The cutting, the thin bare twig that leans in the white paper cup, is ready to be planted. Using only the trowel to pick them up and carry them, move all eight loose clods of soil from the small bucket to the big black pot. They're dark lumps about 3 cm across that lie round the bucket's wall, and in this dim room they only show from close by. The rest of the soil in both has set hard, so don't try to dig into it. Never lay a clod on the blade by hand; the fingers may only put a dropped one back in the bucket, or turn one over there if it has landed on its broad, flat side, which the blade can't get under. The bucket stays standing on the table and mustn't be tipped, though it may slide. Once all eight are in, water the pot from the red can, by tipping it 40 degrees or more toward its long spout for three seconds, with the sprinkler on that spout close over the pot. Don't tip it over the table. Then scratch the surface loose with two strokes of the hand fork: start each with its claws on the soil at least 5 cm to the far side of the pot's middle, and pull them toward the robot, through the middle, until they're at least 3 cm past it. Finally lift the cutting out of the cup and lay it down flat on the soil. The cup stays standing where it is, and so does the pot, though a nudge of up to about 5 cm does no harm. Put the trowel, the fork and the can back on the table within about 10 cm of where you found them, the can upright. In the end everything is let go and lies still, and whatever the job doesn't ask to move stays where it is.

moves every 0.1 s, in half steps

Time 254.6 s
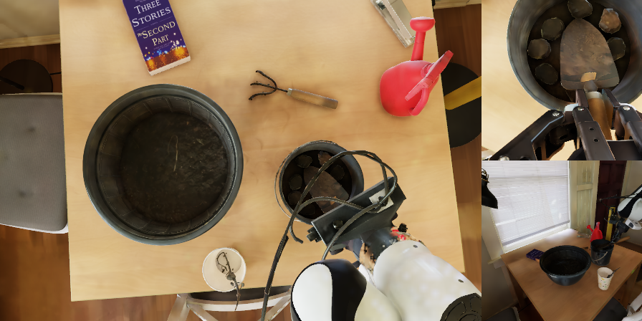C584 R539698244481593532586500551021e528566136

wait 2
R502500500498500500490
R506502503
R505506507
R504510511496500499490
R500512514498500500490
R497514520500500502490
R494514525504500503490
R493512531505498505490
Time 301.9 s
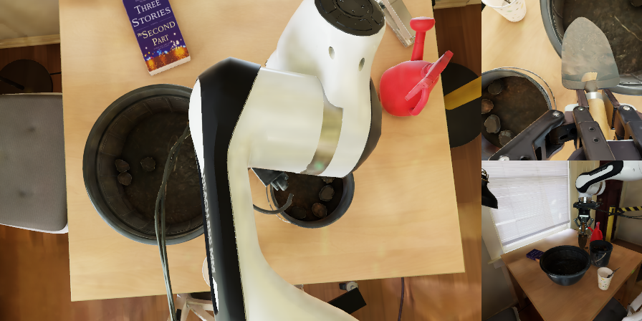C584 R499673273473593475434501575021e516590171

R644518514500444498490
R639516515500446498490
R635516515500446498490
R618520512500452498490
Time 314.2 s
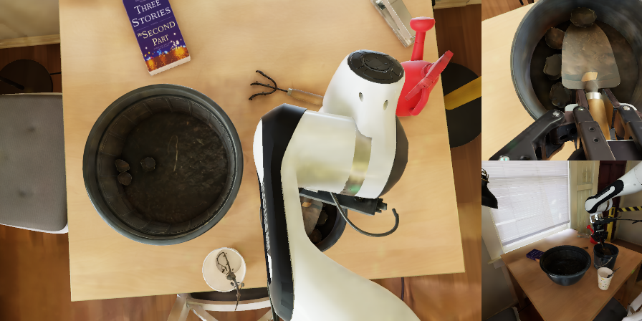C584 R525701252489589456404501527021e521591173

R504494513489502504490
R504492511483502505490
R505492509476506509490
R503494509474508510490
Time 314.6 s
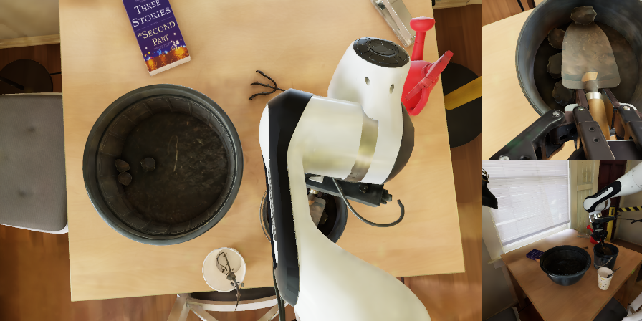C584 R526699253487586451404501528021e522595176

R500496510472512510490
R500496510472512510490
R500496512474514510490
R500496514474516510490
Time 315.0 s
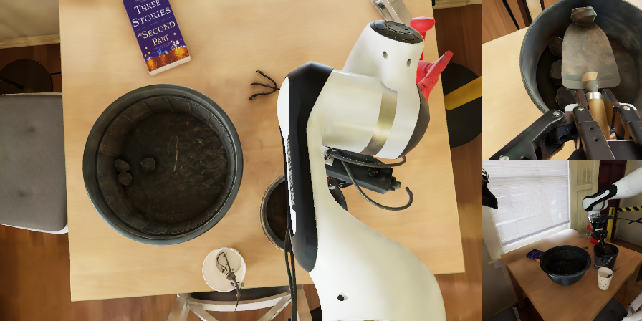C584 R527699253481579442406501533021e526604182

R502492516476520511490
R505488517480522511490
R507480517482522509490
R508474515485522508490
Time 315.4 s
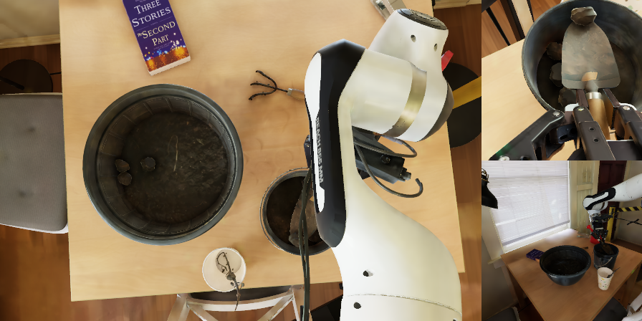C584 R530698255472573438410501543021e531612186

R506460511487526508490
R507450507489528508490
R504450503491526509490
R500454498491522507490
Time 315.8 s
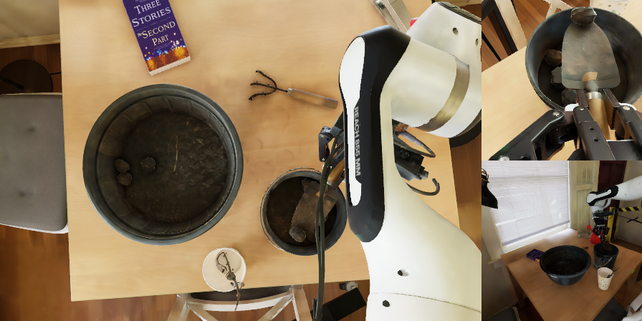C584 R533693257462570440416501554021e536615187

R495468495493514505490
R487476494493508505490
R483480491493504505490
R481482491493502505490
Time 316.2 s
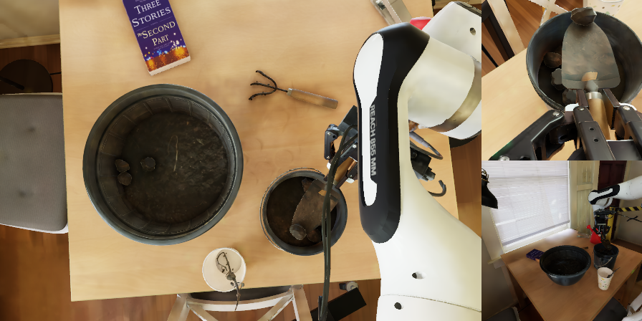C584 R533691257459570441418501558021e537615187

R485482492495502505490
R487484492495502503490
R491488495
R495490495
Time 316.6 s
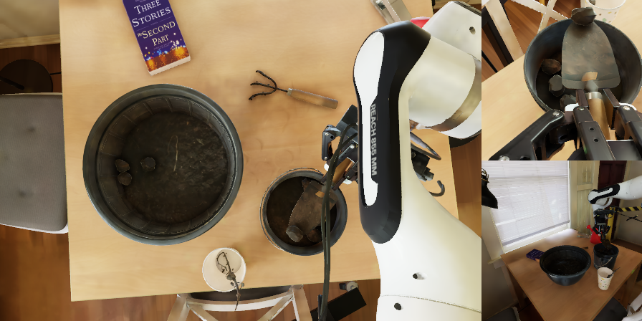C584 R532690256458568440419501558021e537615187

R496494497
hold
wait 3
R490500502
R477500505500502500490
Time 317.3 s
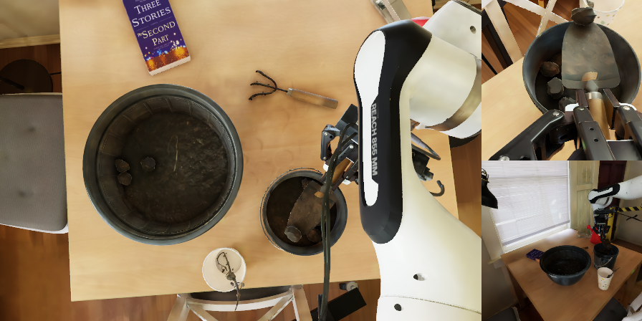C584 R531689256457568440419501559021e537615187

R446502512500508500490
R416502520500514500490
R391504526500518498490
R376508528502520498490
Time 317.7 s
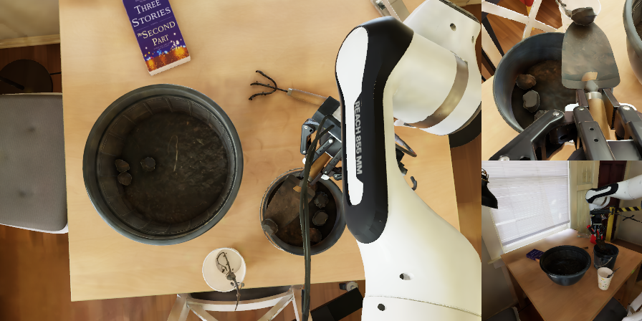C584 R519688259453567442423501563021e534615187

R370510529502522498490
R369510526502524498490
R369508525502526498490
R371508525502526498490
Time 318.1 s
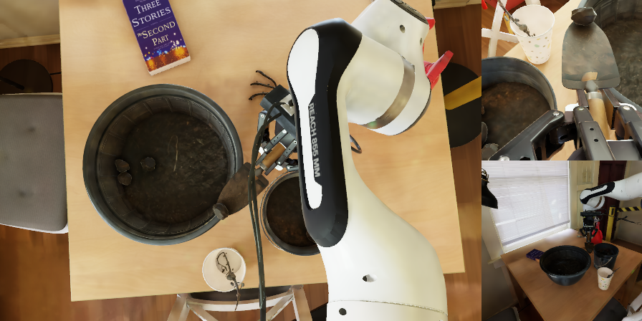C584 R499688264448567447430501571021e527612186

R371508523502526498490
R371510523502526498490
R377514522502526498490
R384518521505524497490
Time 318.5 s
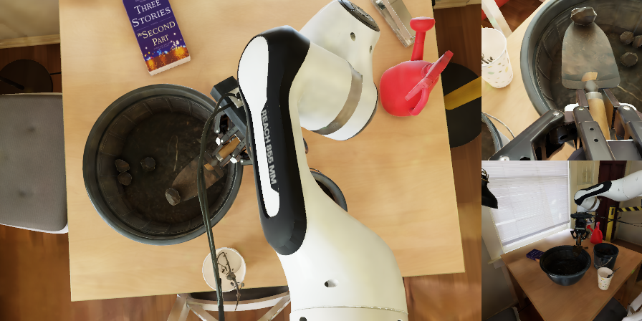C584 R479688268442567454439501579021e521610185

R405532516507520491490
R422542510510518487490
R443556503513514480490
R460564498516510476490
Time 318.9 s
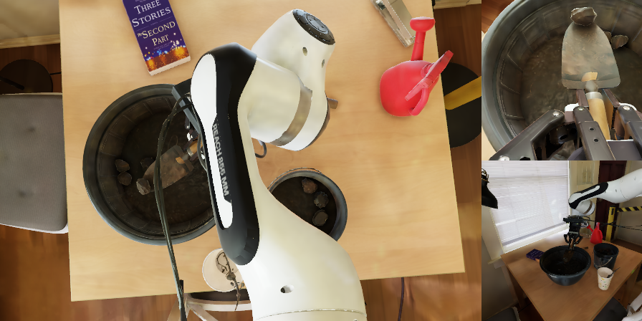C584 R466694271443573461445501583021e515608183

R479566493521506471490
R496564487524502465490
R502540484527502456490
R505514481530500450490
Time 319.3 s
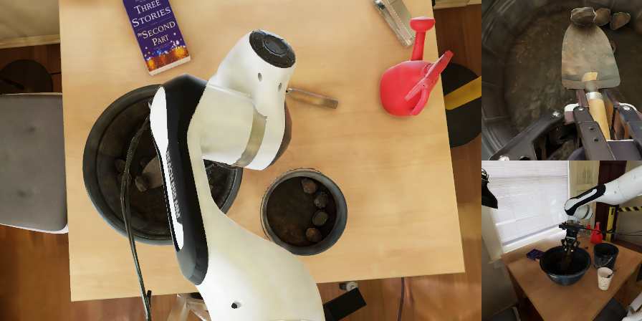C584 R462702272455584470447501585021e508603179

R502486476535500445490
R498470473537498445490
R506460477532498450490
R515456482529498458490
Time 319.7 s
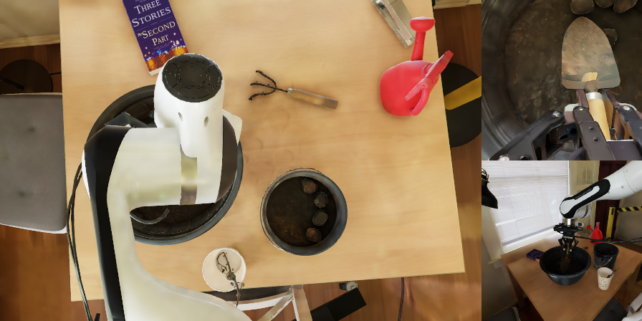C584 R459697270478596484448502585021e500594170

R533448495521498471490
R546440505515498480490
R545424509507496495490
R538412506497496506490
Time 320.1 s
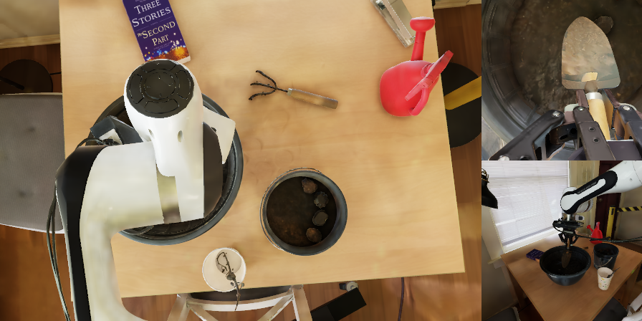C584 R463688271485598490449501586021e499588165

R533408499490486515490
R526406502487478520490
R528426504489460519490
R529448506491446517490
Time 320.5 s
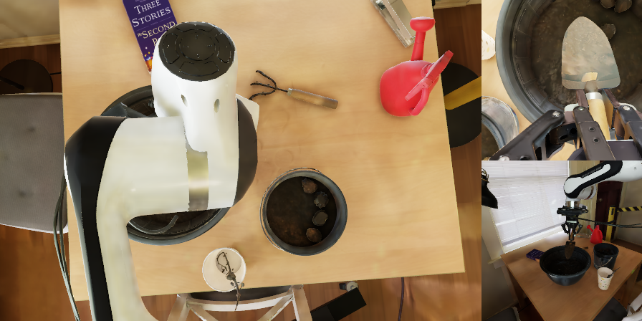C584 R469673269479596482442503581021e504587165

R536478505494424511490
R539502508495408507490
R549520510497392504490
R555530508498382500490
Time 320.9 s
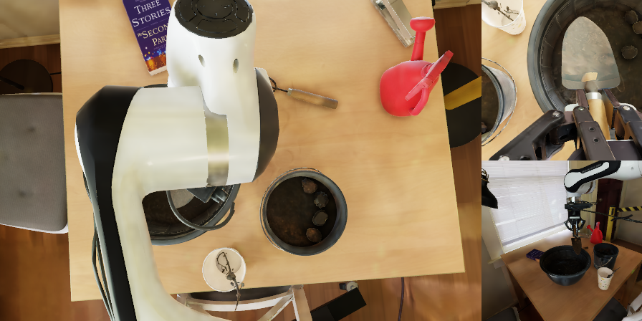C584 R475670267484594470413501549021e507590170

R558532505500376498490
R559530499500372498490
R560524491498372500490
R562520481498372500490
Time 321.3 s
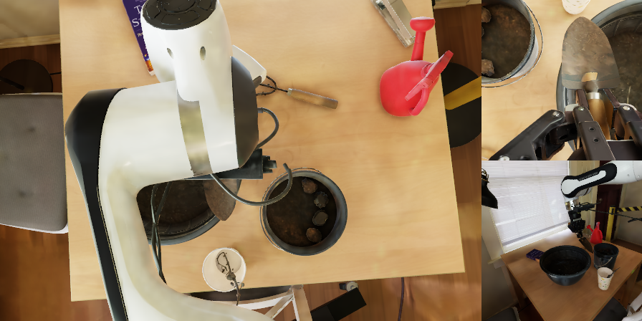C584 R483673265504594466400501490021e506593172

R565518471498372498490
R567518458498372498490
R564516449500378500490
R561514443500386500490
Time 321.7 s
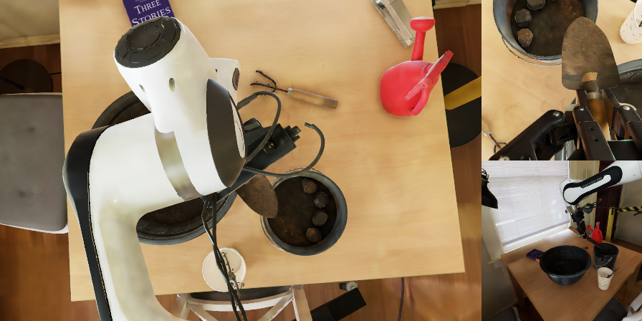C584 R493676261523593472422500437021e506588167

R555524442502406502490
R549534447505422505490
R539552455509442507490
R534566465510458512490
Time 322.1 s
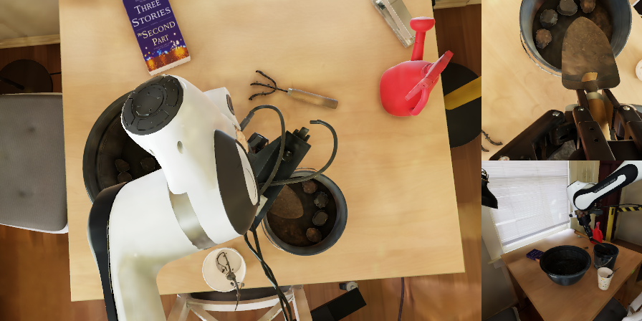C584 R499681255529594481447499415021e510579159

R528572474512470514490
R525572482512478514490
R522560487510484512490
R518548489510486512490
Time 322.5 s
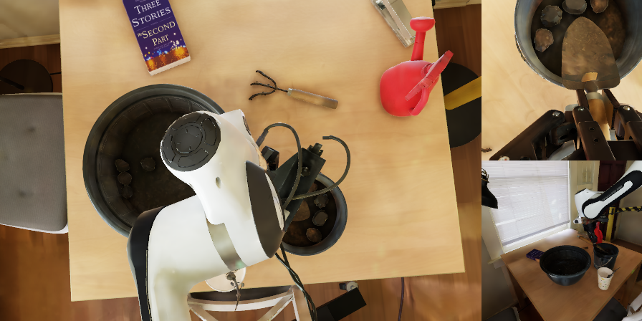C584 R504692252525596485452499413021e512577156

R514534490507488505490
R511524492504488501490
R511518492501488496490
R515518496499488492490
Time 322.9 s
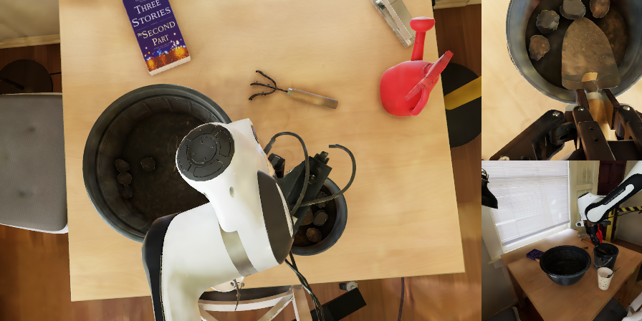C584 R506696250525596485452499412021e513577156

R518520499500488490490
R520522499500488488490
R522522499500490488490
R522520499498490488490
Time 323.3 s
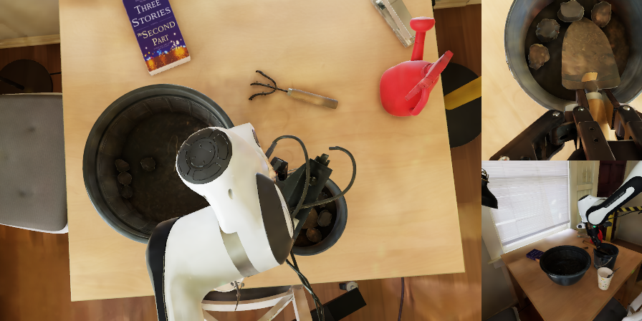C584 R508698248529594484453499412021e513577156

R520516501498492488490
R520512503498492488490
R511502508498492486490
R502494512496492483490
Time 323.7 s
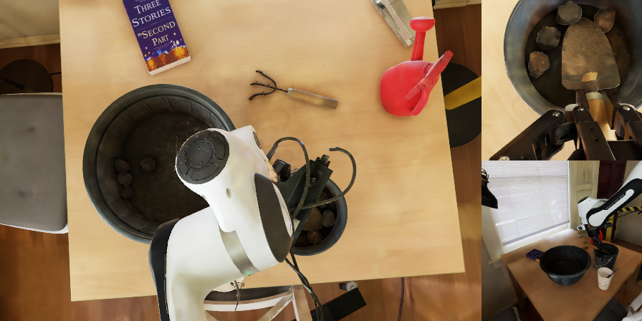C584 R510699247532593482454499411021e512577157

R494490515496492485490
R487488520498492490490
R486492526503492496490
R490494529504492501490
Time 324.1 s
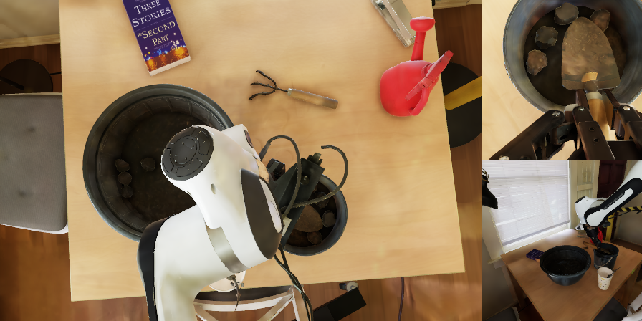C584 R508697247534592481454499411021e511578157

R499502522506494503490
R505508517507494507490
R504508515507494507490
R502508514507494507490
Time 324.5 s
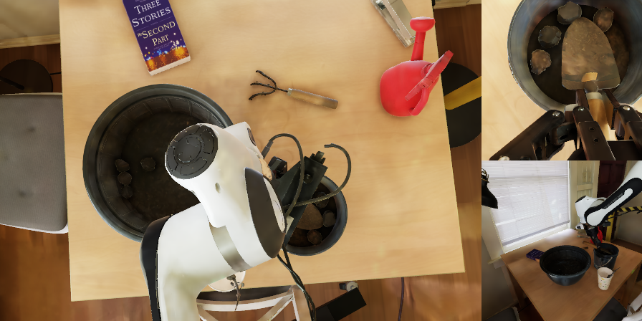C584 R509697248533593482453500412021e512578157

R498506510505492505490
R497506510505490505490
R495506509505490505490
R495504509503490505490
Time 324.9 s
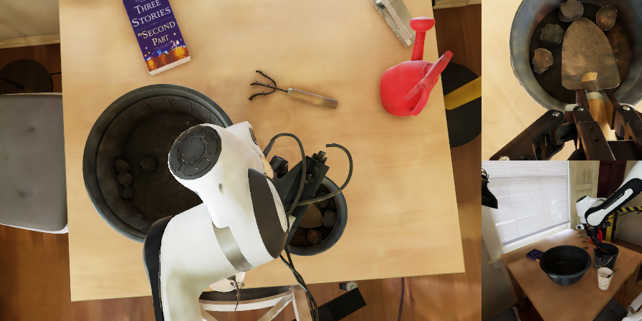C584 R509698249532593483454500411021e512578157

R497502506504492503490
R500500502502494502490
hold
hold
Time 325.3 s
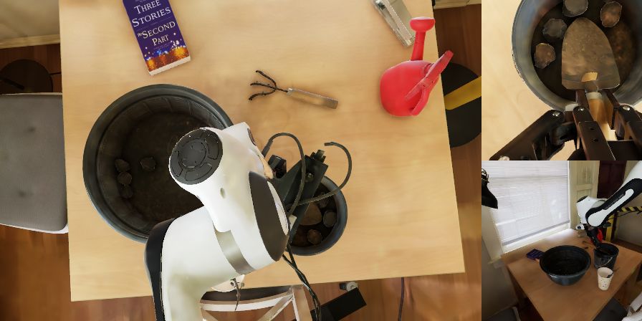C584 R509698249532594485456500410021e512577157

hold
hold
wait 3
R493496505502500500490
R487492508502500502490
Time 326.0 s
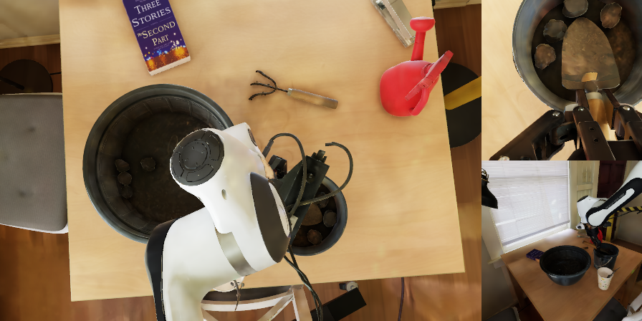C584 R509698249531594486457501410021e512577156

R481490505503494505490
R477490503503490505490
R477492492501478506490
R479494481501470506490
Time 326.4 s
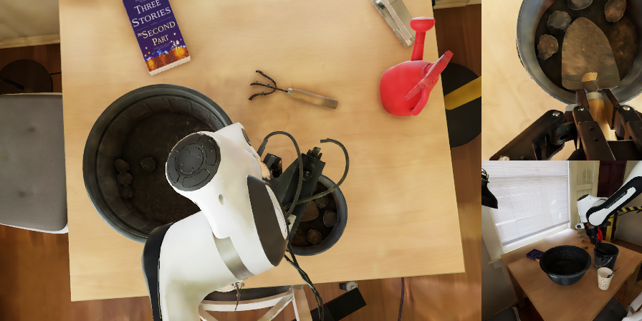C584 R506697250530595489463501407021e513576155

R487498480500474502490
R497500481500482500490
R504502486501490496490
R509506491501494494490
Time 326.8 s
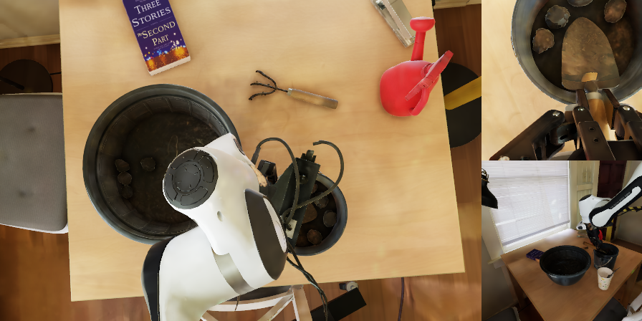C584 R506697248530595491471500404021e513575153

R511508494501496494490
R511508496499498494490
R512508498499498494490
R512508500501500494490
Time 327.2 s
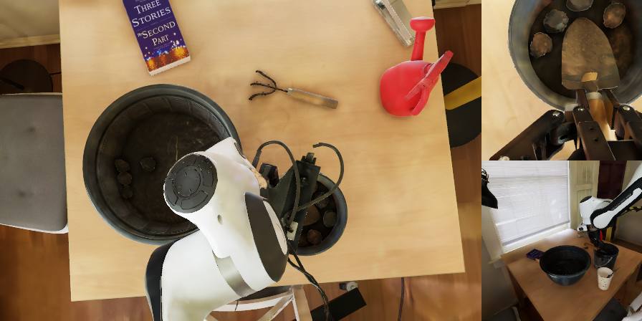C584 R507698246531595491472500404021e513575153

R516512500501500492490
R518514501499500492490
R522514501499502492490
R524514504499502492490
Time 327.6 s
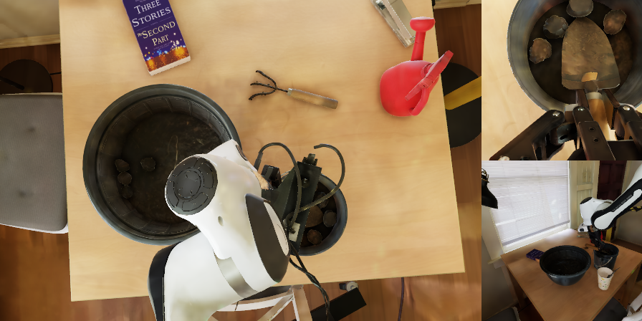C584 R509699246533594490473500404021e513575153

R525510510501502492490
R524508516501502492490
R521508511501502492490
R520508503499502492490
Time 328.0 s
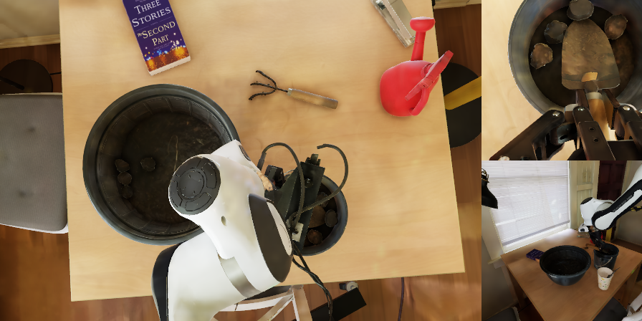C584 R510699245534594490473500404021e514575153

R519510497500502490490
R520512489500502490490
R520512489500504490490
R518510489500504490490
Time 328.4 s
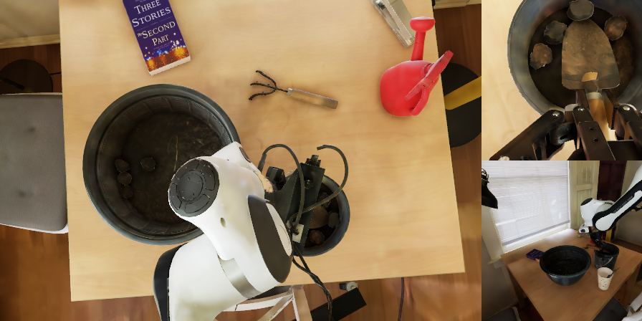C584 R511700245536593490474500403021e513575153

R517508496498504488490
R518508503498504488490
R516506504498504490490
R512506504498504490490
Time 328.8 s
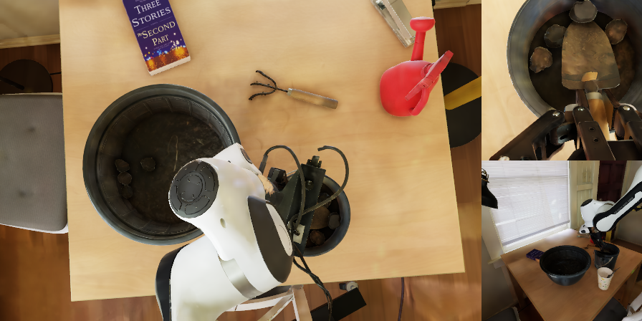C584 R512700245537592490474500403021e513575153

R510504503500506490490
R507504505499506492490
R507504505499504492490
R507504505497504491490
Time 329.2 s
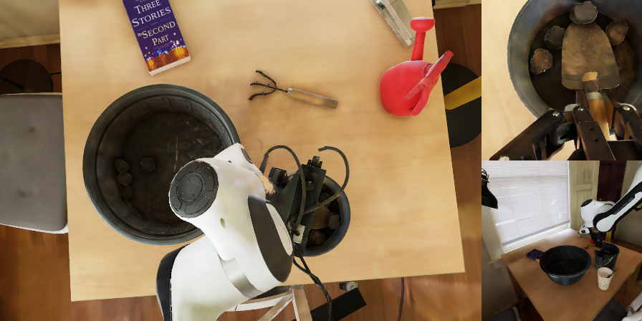C584 R513701244538592490473501404021e513575153

R505504505497504491490
R503502507499504494490
R499498508
R499496508
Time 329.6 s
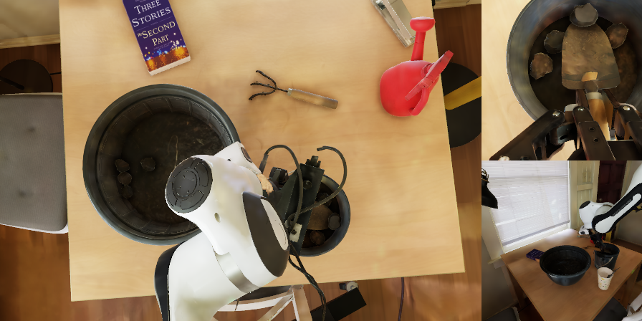C584 R514701245541591489472501404021e512576154

R499496504
hold
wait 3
R498496498
R496492499498498498490
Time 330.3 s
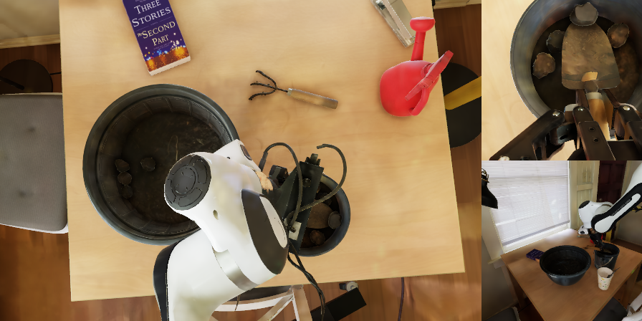C584 R514701245541590489472501404021e512576155

R494490499497498493490
R492488501496498489490
R490490502496500485490
R489494504496500483490
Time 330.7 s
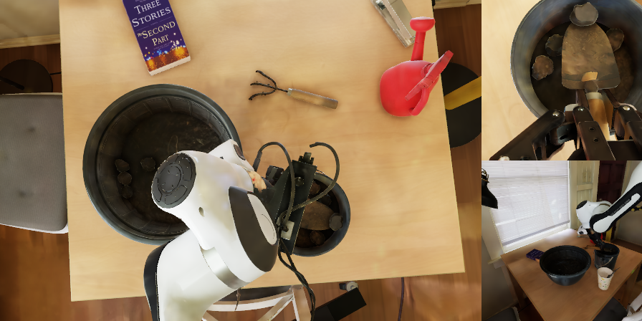C584 R513699245546588487472501404021e511577155

R491498507495500483490
R493498507495500481490
R499502508498500490490
R503506507498502498490
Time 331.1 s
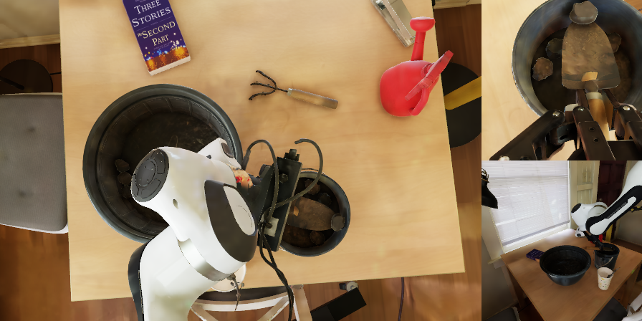C584 R512698245553584486473501404021e508579157

R510508503501502504490
R514506500502502510490
R512508498504500513490
R511510496504500517490
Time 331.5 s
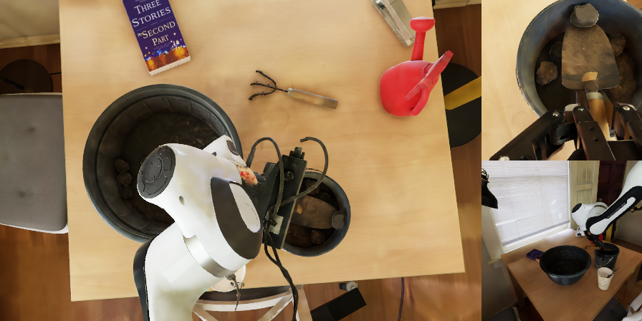C584 R514698246552584486471502404021e508579157

R505510491504498517490
R504508486502498514490
R502506484500498512490
R500506484500498512490
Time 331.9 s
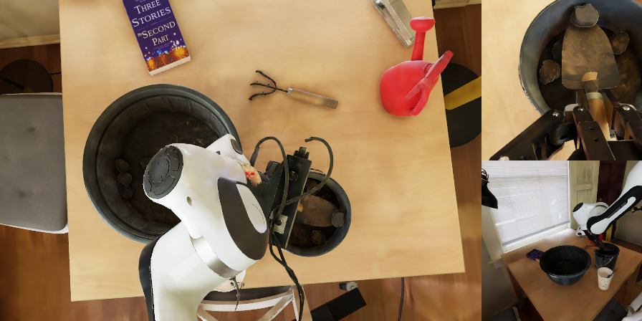C584 R514699247551585487471503404021e509578157

R500506484500498512490
R500506484500498512490
R500502486498498510490
R500500488499498506490
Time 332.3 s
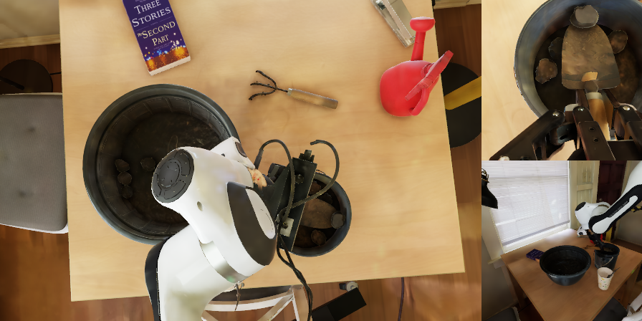C584 R515700246547587487471501404021e510577156

R499500492
R499500496
hold
hold
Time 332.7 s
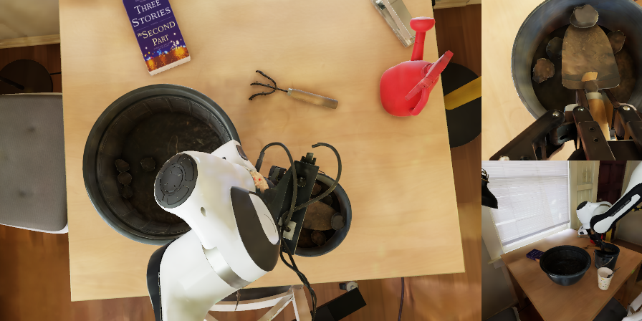C584 R514699245546588488472501404021e511577155

hold
hold
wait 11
R495498505499500494490
R491496507496500489490
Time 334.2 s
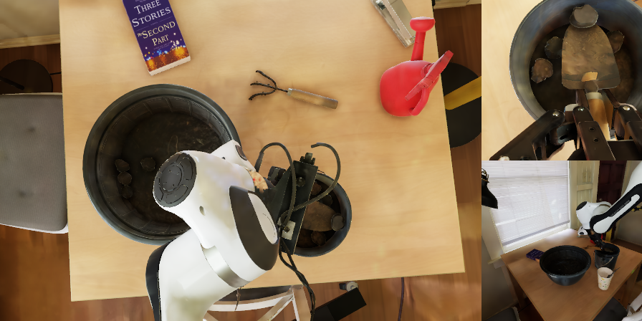C584 R514699244547587486472500404021e511577156

R489496508495500483490
R488496510495500477490
R488498512496498471490
R490498515497498469490
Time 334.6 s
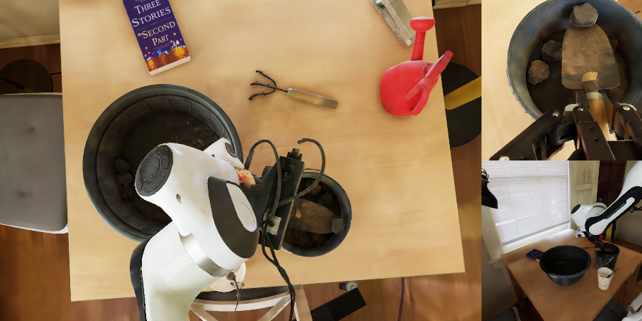C584 R513699244555582482472498404021e508580158

R487494516496498471490
R487490518498500473490
R487482520499500480490
R487474520500500484490
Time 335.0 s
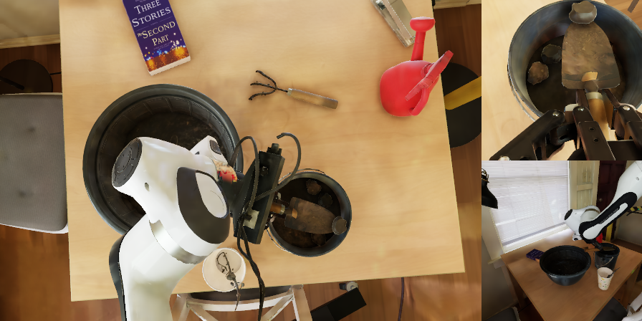C584 R511698244563575480472498404021e503584162

R487458518502498486490
R489444517502498488490
R492444515504498488490
R492448513503498490490
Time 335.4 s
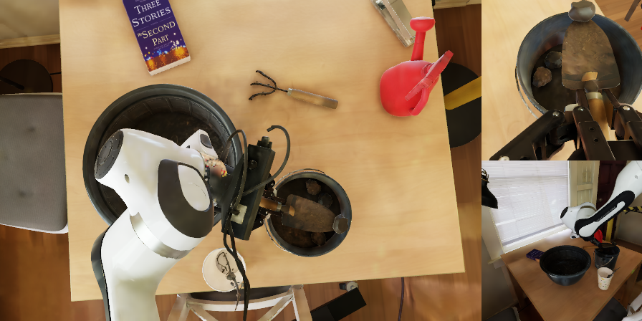C584 R509691246566572479471498404021e502585162

R497464510503496492490
R499478506503496494490
R501486504
R504490503
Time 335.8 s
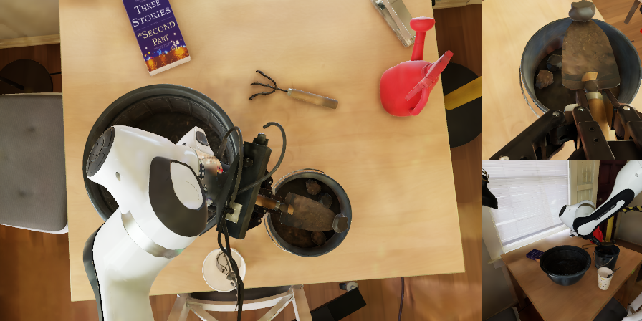C584 R508689246567572479471499404021e501585162

R504490503
R504490503
R502490502
R502492500
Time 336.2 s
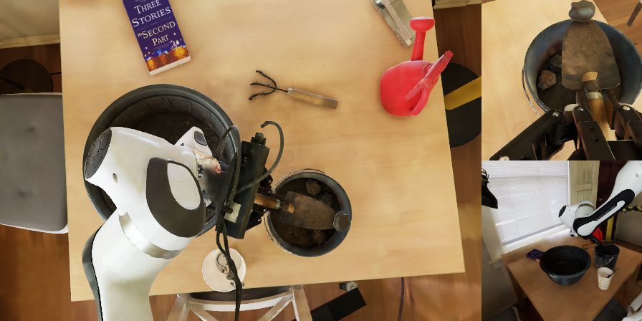C584 R508688247568571480472500404021e501584161

R502494498
R505496497
R505498497
R503500496
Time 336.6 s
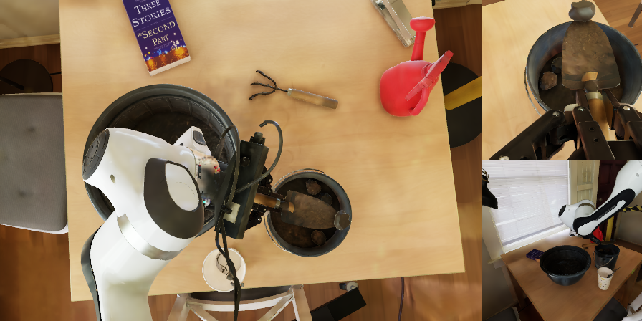C584 R508688247568571481473501404021e501584161

R503502496
R501502494
R501502496
hold
hold
